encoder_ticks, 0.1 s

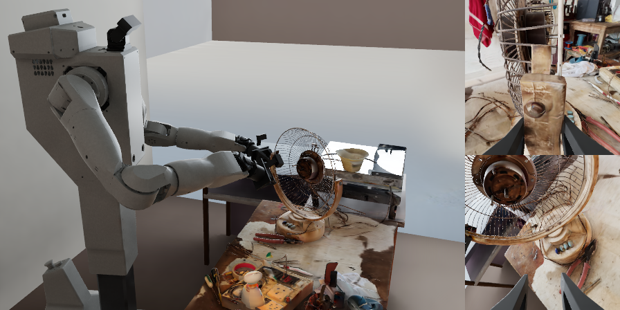R joints -54 -43 76 98 -108 -17 -18, 646 11 322, 53 67 -52, 38 -74 -56, 29. L joints 4 37 -3 -78 31 -3 49, 642 361 261, 70 -70 -12, -71 -71 -1, 31. Torso joints -157. Base. Head 5 46. Camera 671 -1630 1019, -10 93 -34, 99 11 0
1429,1557,2911,3165,824,1859,1845,29,2093,2468,2019,1157,2405,2013,2610,31,-157,0,0,2048,2104,2575

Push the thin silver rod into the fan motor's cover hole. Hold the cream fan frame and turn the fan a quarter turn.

1443,1524,2907,3188,842,1888,1878,30,2041,2454,2037,1086,2392,2037,2522,0,-157,0,0,2048,2104,2575
